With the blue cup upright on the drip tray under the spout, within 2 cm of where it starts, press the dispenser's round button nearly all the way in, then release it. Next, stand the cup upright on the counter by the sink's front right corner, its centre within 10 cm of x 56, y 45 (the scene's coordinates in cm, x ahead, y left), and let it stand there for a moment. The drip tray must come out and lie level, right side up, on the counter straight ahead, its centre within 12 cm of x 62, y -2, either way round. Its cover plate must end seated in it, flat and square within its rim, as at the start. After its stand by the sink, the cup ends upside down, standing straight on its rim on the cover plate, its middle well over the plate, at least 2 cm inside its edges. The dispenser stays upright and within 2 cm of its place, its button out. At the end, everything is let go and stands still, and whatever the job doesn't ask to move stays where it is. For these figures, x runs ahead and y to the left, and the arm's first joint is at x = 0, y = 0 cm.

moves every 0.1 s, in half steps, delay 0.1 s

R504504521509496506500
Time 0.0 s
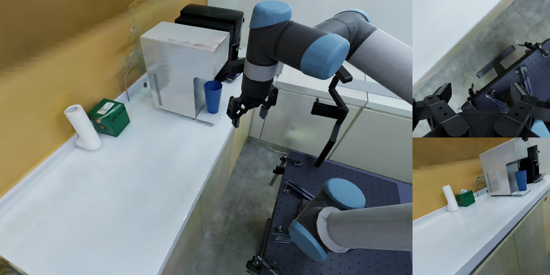C547 R531615369500600501591500543085

R507508542514494512500
R516516582530488523500
R521520606537484530500
R529526635549478538500
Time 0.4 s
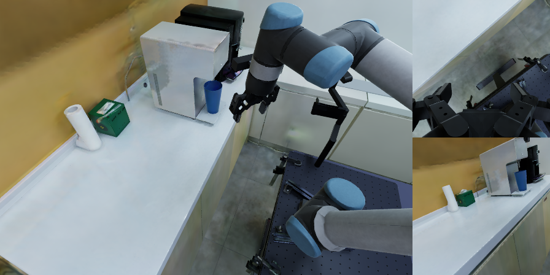C547 R532616379489599513588503547085

R530528644552478541500
R531530651556476542500
R531528651554476542500
R531528651554476542500
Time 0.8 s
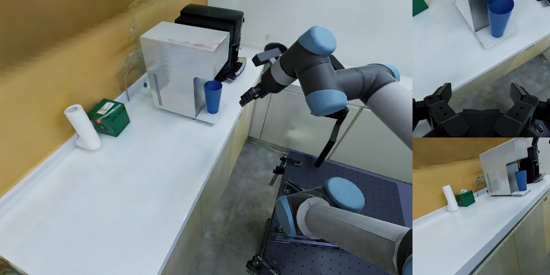C547 R538620406461582541579507561085

R531528651554476543500
R527528634549478539500
R525526618544480535500
R518520583531486525500
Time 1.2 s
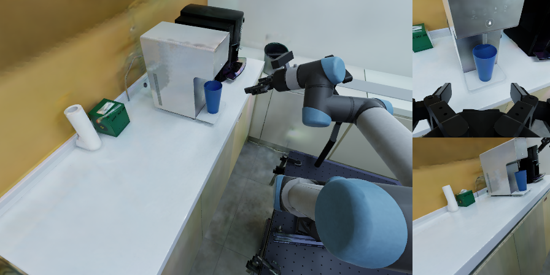C547 R543624432436552557567502574085

R513518559520490519500
R505510526508496507500
R503510510
R501506498
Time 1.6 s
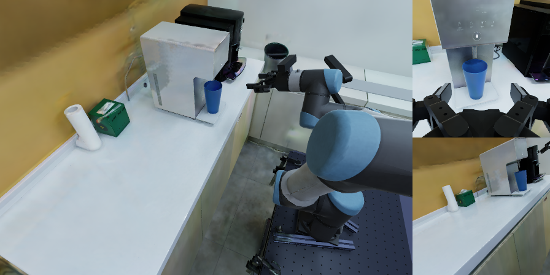C547 R545625442428537558563499578085

R500506500
R498504499
R499504497
hold
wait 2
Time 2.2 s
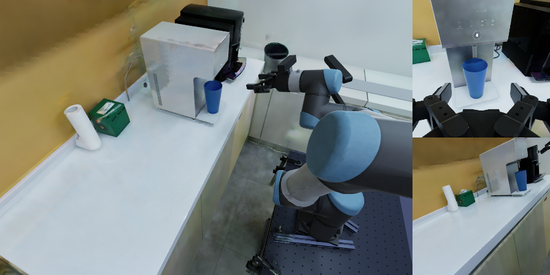C547 R545626442428538558563500578085

hold
R484496513498500499481
R468490526497500497481
R436480550493500491460
R420472564490500487460
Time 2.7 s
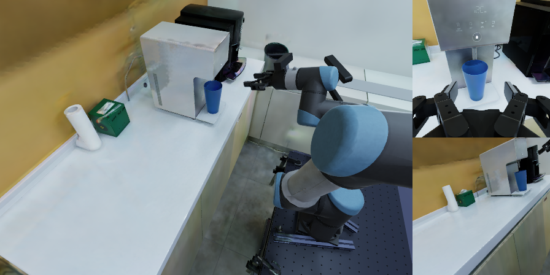C547 R541625445429540558563500578066

R405470574490498487460
R407476570491498490460
R425486551496500494467
R444492536499500497478
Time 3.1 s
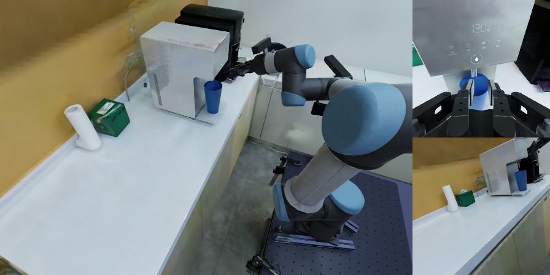C547 R525621457431548555562500578015

R474498515500500500493
R488498508
hold
hold
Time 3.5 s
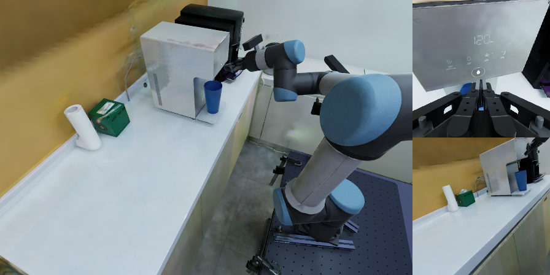C547 R520620460432549555562500578001

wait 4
R497498501
R497496503
R495496502
R495498502
hold
